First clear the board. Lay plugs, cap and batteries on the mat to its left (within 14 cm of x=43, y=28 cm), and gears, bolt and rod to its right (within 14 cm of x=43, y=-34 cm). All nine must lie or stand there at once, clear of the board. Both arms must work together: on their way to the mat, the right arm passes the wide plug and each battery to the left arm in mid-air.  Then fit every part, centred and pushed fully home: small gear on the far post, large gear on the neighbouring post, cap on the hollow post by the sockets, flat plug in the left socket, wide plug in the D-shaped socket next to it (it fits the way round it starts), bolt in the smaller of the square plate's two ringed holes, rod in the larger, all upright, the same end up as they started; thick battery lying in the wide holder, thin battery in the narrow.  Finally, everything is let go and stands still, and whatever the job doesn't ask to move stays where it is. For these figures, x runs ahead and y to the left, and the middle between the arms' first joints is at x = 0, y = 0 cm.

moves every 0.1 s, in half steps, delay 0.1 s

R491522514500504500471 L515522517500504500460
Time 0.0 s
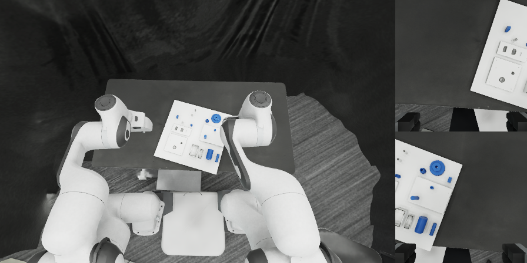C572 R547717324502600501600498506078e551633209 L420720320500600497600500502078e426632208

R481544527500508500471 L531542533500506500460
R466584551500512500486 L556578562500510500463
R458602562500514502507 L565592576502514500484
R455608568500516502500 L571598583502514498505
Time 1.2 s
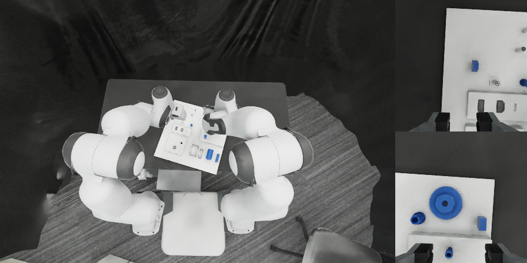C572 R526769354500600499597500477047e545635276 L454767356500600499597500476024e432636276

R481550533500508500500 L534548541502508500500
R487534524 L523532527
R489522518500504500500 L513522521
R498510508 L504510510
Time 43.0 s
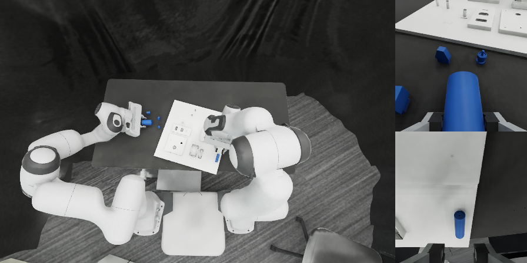C572 R524781307482577438596500472026e546637281 L412791357564577501502500400040e355678268

R493550482 L480450499
R492534490 L496428498
R494524494 L520424497e507462470
R496510498 L576438501500500500481e516470497
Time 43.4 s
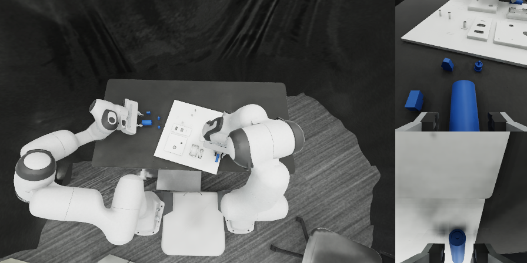C572 R523789304482577438596500472026e545642287 L411780358564577501502500400045e356673264

R498504500 L604446502500500500481
R498502500500500500474 L618452502500500502494
R498500500500500500474 L614450504500498502509
R498500500500500500486 L594456505
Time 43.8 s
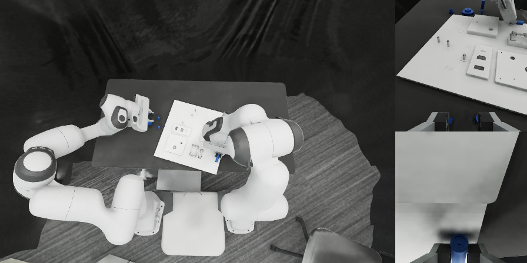C572 R523790304482577439596500472014e545642288 L432768358564577501501500400026e360667266

R498500500500500500487 L582462501
R496474502500502500487 L562472500
R496448504 L552478502
R469434529500520500490 L534486501
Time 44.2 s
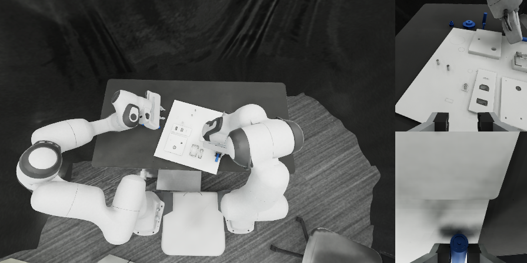C572 R522788304481577439596500471014e544641287 L448761359564577501501500400026e365663271

R444442550498536500490 L524490501
R417466573498548502490 L510496500
R407478583498552500490
R403482588500556502490
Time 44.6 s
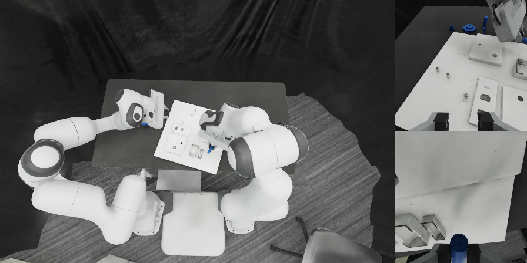C572 R510777316465577446584500446014e544637281 L452759359564577501502500400026e367662272

R401484586500554500490
R405482587500556500490
R403480586500556500490
R405482585500554502490
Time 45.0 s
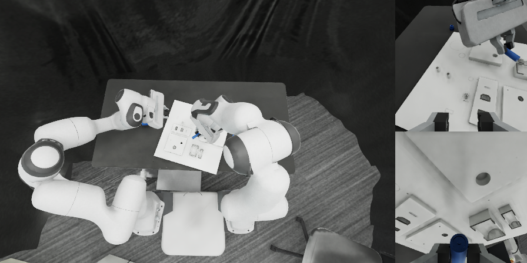C572 R492774332449577462559499419014e541639284 L452759359564577501502500400026e367662272

R409484585500552500490
R419486575500548500490
R427486567500542500490
R446490550500532500490
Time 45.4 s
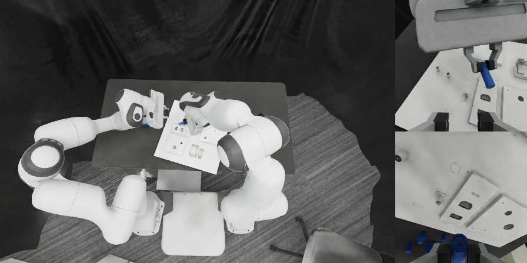C572 R472769351437577486520499402014e536643287 L452759359564577502502500400026e367662273

R456492544500526500490
R471496529500518500490
R479496521502512500490
R490500510
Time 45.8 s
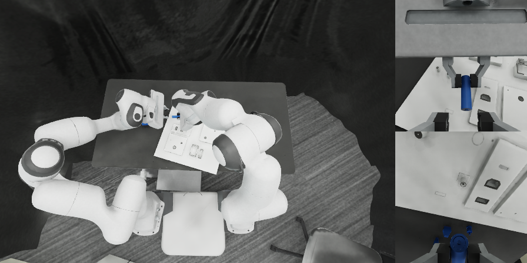C572 R464767359436577497504500400014e533645289 L452759359564577502502500400026e367662273

R496500506
hold
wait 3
L512514500500504500500
L526530501500506498500
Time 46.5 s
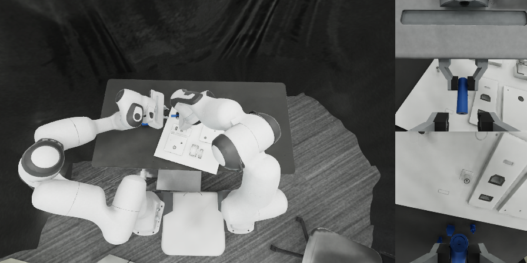C572 R463767359436577499502500400014e532645290 L453759359564577501502500400026e368662273

L534538503
L532536505
L518524503
L512516500
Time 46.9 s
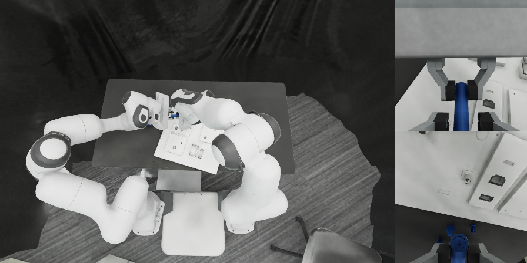C572 R463767360436577499502500400014e532645290 L459766359565576500499500400026e369665279

L506508502
hold
L500500502500500500474
L500498500500500500474
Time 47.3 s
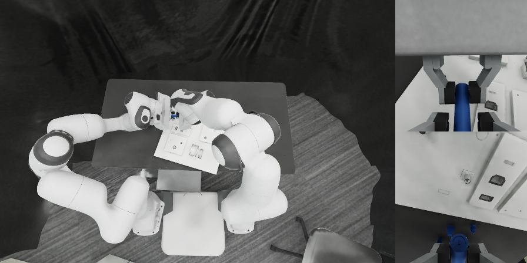C572 R463767360436577499502500400014e532645290 L460768359564577500500500400020e370666281

L500500498500502500486
L500500498500502500486
L500500498500502500486
hold
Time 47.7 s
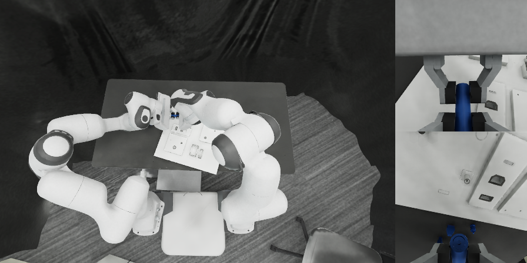C572 R463767360436577499502500400014e532646290 L460768359564577500499500400014e370666281

hold
R500500500500500500514
R500500500500500500514
R522478501500498500514
R542458500 L500498504
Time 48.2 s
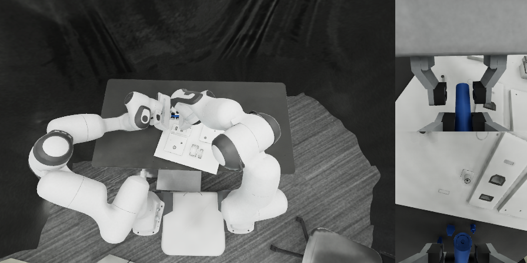C572 R464767360436577499502500400028e533645289 L460768359564577499498500400014e370666281

R586466503500482490500 L472506493
R612492506501464478500 L445512482
R630526513501452470505 L399524464
R631530517505448472505 L379528458
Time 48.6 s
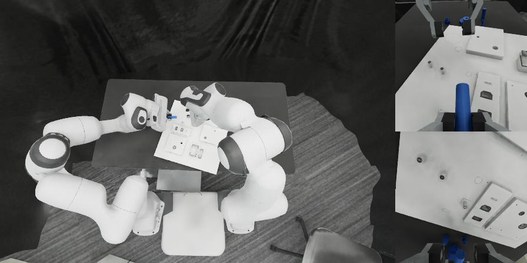C572 R482763361445583490521501402027e538641285 L452769357564577500499500400014e367666277

R627534517509446472500 L376528455
R627536517511446472500 L380528456
R627534519515446473500 L383528458
R629532519517446475500 L383528458
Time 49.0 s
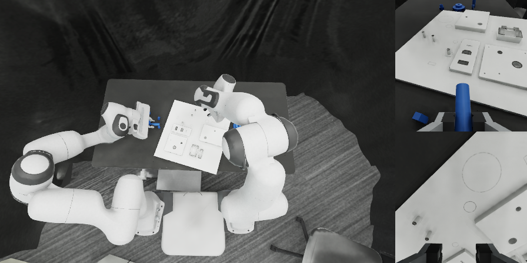C572 R510770365470593480558501418030e542643289 L426775348564577500499500400014e358668261

R627534519521448479500 L411540469
R627536517523448481500 L435552478
R614534514523454485500 L476562493
R600528514520458489500 L494562504e481550521
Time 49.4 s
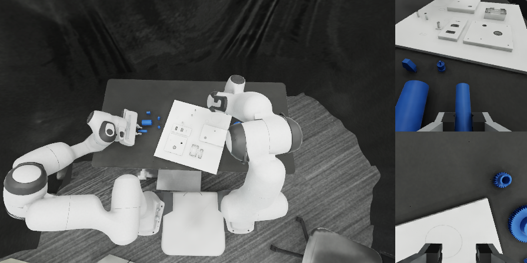C572 R536777369492599487585500447030e545645291 L409784341565576500499500400014e353671252

R576520513518466493500 L502546506e483544515
R564518508514474495500 L500530504
R540512503510482496500 L494512500
R526508503506488498500
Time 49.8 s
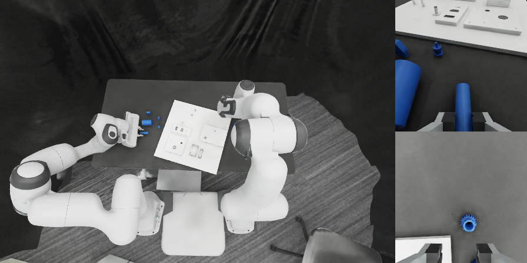C572 R552781372499600498595500468030e549646293 L409792341565576500499501400014e350679255

R510504502504496498500
Le498506498
Le498506498
hold
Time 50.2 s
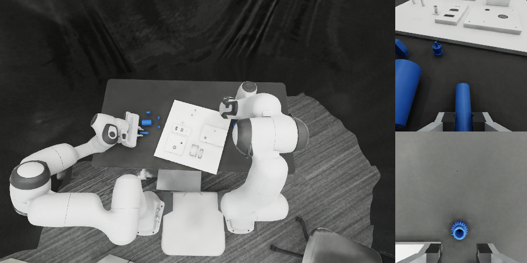C572 R555782372500600500596500471030e550646294 L409792341564576500499501400014e351679255

hold
hold
hold
hold
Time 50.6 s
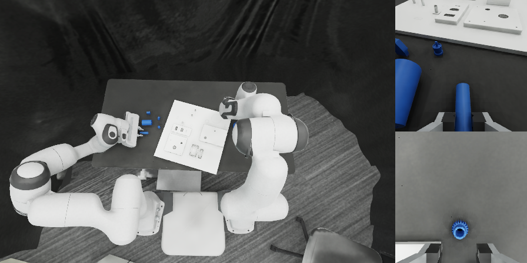C572 R555782372500600500596500471030e550646294 L409792341564577500499501400014e350679254

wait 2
L500500500500500500514
L500500500500500500512
L488472500500500500512
L478444501
L480428505500490506500
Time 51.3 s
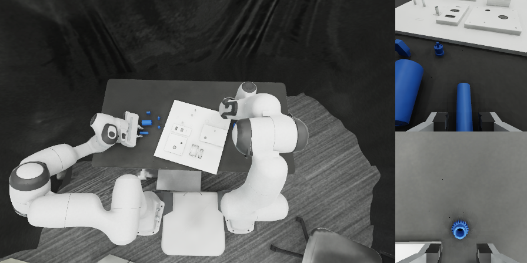C572 R555782372500600500596500471030e550646294 L408789342564577500499501400027e351678253

L492436508498480512500e523442475
L535468525495456524500e549424534
L555490540493436534500
L570504547488428542500
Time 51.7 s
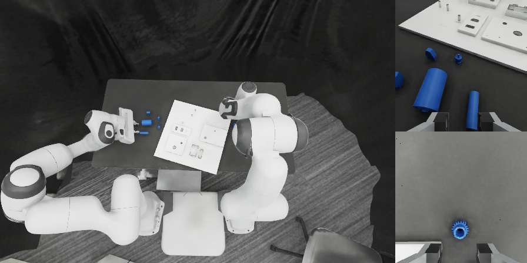C572 R555782372500600500596500471030e550646294 L407779345554583512523499403026e358666252

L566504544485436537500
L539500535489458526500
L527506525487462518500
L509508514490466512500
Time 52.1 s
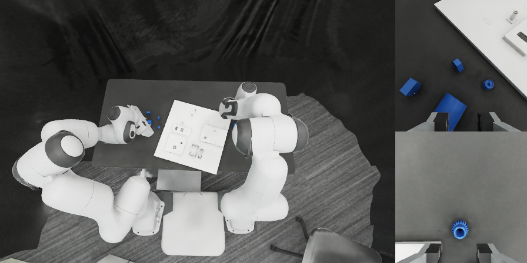C572 R555782372500600500596500471030e550646294 L419779353527594519560499420026e387647276

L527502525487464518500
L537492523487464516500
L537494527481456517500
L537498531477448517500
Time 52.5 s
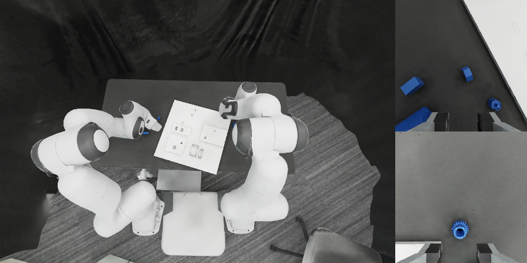C572 R555782372500600500596500471030e550646294 L425780357513598515579499439026e404643283

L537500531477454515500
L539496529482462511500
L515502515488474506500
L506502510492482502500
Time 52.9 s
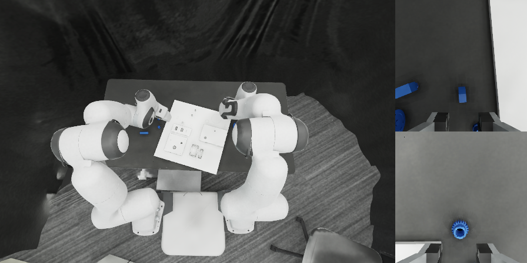C572 R555782372500600500596500471030e550646294 L432780363501600502594500466026e417643287

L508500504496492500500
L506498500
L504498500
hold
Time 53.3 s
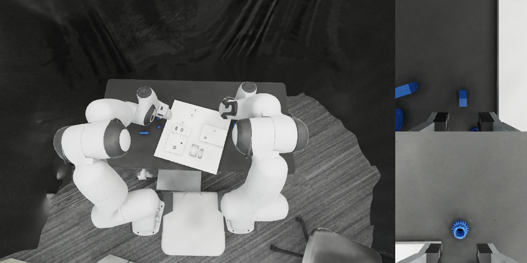C572 R555782372500600500596500471030e550647294 L433780364500600499596500471026e417644288

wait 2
R502514506 L504518504
R506530510 L504536508
R504544510 L502550508
R504546508 L500548506
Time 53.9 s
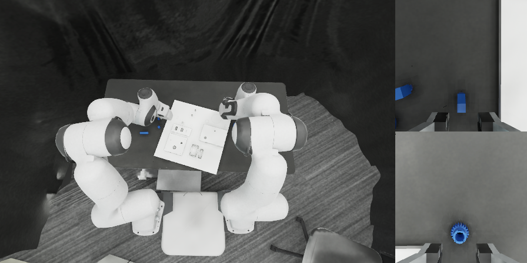C572 R555785373500600500596500471030e550648296 L433784364500600499596499471026e417646291

R500530504 L498530504
R500520504 L500520504
R500508504 L500508504
R500506504 L500504502
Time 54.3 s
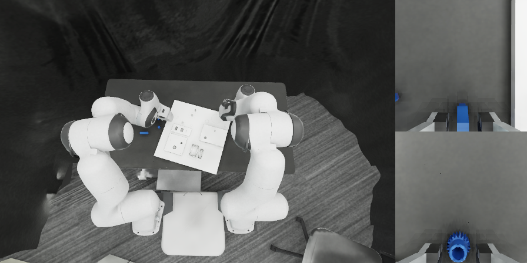C572 R555791373501600500596499471030e550652300 L433790364500600499596499471026e417651295

R500502504500498502470 L500502500502498500474
R500502502500498502470 L500502500502498500474
R500502502500500502484 L500502500500500502489
R500502502500500500486 L500502500500500502491
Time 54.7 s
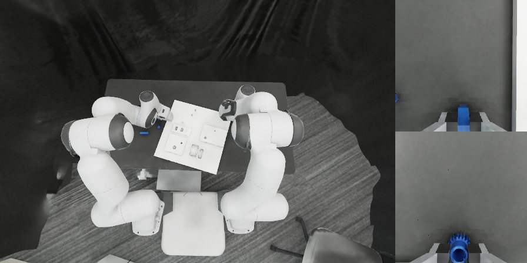C572 R555791373500600500596500471015e551652300 L433791365501600500596499472009e417651295

R500502502500500500486 L500502500500500502491
R500502500500500500486 L500502500500500500491
hold
hold
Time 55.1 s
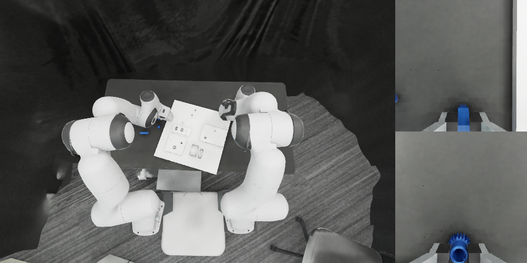C572 R555791373500600500596500471015e551652300 L433791365500600500596500472009e417650295

L500474500
L500448500
L523432485
L545436468
L582470447
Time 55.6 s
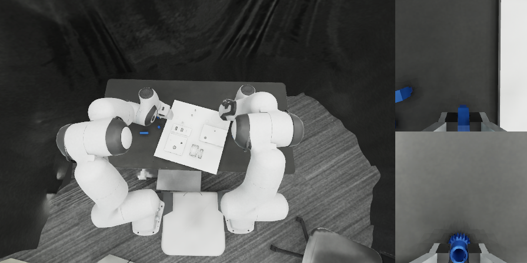C572 R555791373500600500596500471015e551652300 L434783365499600500596501472009e418646290

L596490442
L592500443
L580498451
L549506468
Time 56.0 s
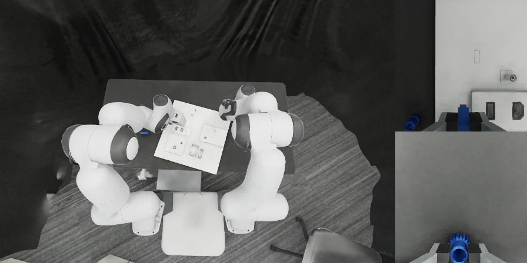C572 R555791373500600500596500471015e551652300 L455780352500600499596500472009e425642285

L537520477
L516526491
L506524498
L498508504
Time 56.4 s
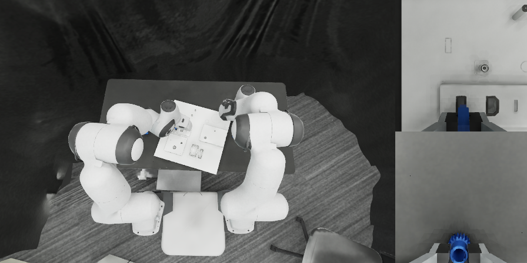C572 R555791373500600500596500471015e551652300 L461784347500600499596500472009e428643286

hold
L502496502
L502496502
hold
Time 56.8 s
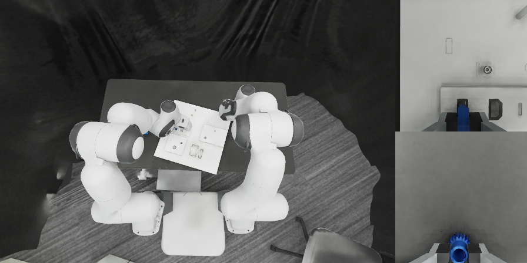C572 R555791373500600500596500471015e551652300 L461785348500600500596500472009e429643287

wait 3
L500504500
L500508500
L500514500
L500516502
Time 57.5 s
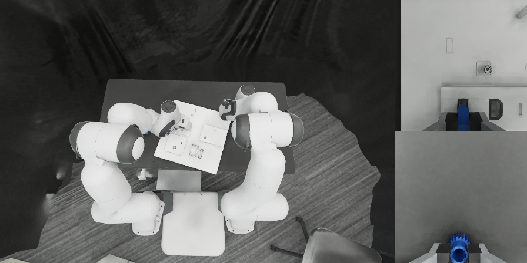C572 R555791373500600500596500471015e551652300 L461785347499600499596500472009e429644288

L500516502
L502514502
L502508502
L502508502
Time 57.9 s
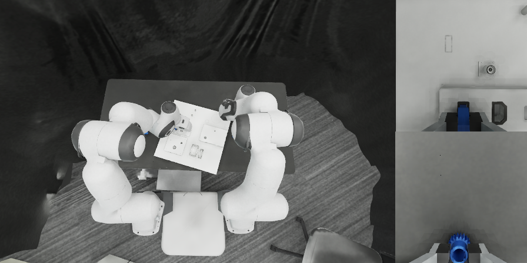C572 R555791373500600500596500471015e551652300 L461787347500600500596500472009e429645289

hold
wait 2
R498472500 L500506502
R498444500 L500508502
R464428499 L500510500
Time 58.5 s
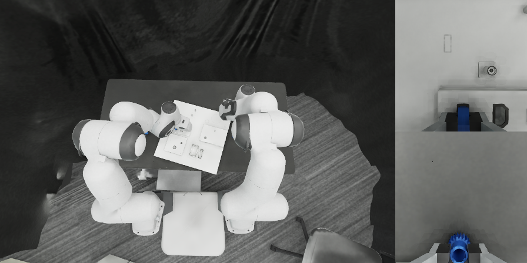C572 R555789374500600500596500471015e550651299 L461788348500600500596500472009e429645290

R432436495 L502510500
R388470498 L500506500502500500514
R372488501 L500502502502500500508
R368492501 L498474502500502500508
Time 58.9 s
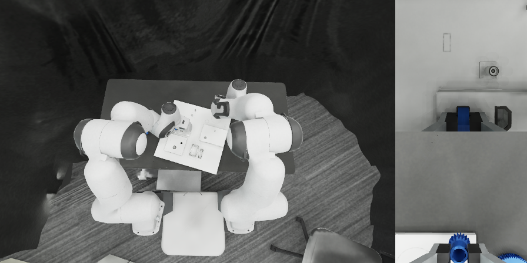C572 R538779374499600500596501471015e544646293 L461789348500600500596500472015e429646290

R370492503 L496444502500504500500
R374492505 L463440517498528500500
R374492505 L435460530498550500500
R386492506 L404494550498566498507
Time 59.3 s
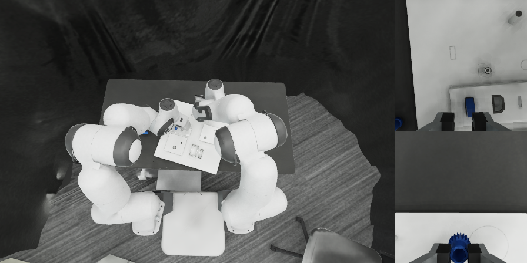C572 R511778374499600500596501471015e535647293 L457780350499600501591502458016e426642285

R400492504 L398502560498578498507
R430504505 L398502560498582500505
R446516504 L400500560498580498500
R472522503 L410500553498572498500
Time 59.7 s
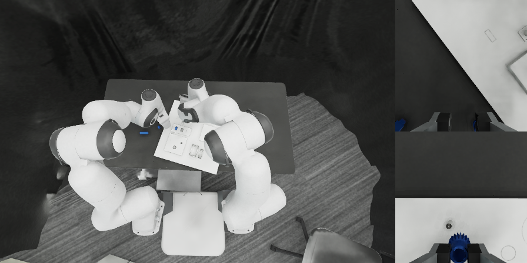C572 R492778374500600500596501471015e527650293 L438780361499600500559501419022e414644287

R488520504 L420502547498564498500e452522510
R502506504 L441500538498552500500e468518509
L453498532500542500500
R500494502 L467500521500528500500
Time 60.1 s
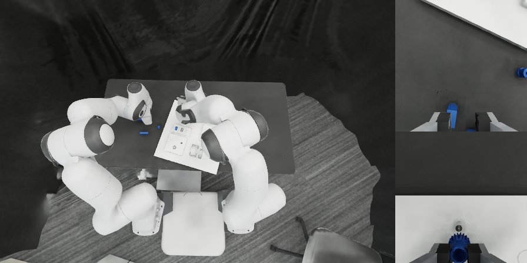C572 R489783375500600500596500471015e525653296 L419780371500600500512500401022e403649289

R500494500 L475500513500518498500
R500496500 L492502504498508498500
R500496500
hold
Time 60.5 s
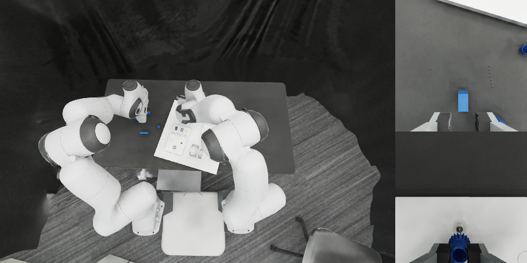C572 R489782375500600500596500471015e525653296 L415780374500600500501500400022e400650290

hold
hold
hold
hold
